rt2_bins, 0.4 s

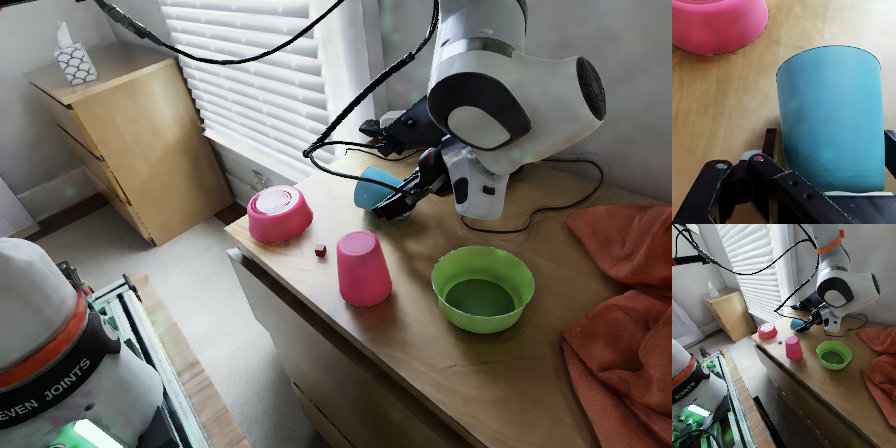R 489 55 27, -21 74 -64, 96 27 -1, 76. Camera 124 -398 450, 38 69 -62, 79 -59 -16

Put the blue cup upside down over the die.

0 129 127 148 111 123 129 177
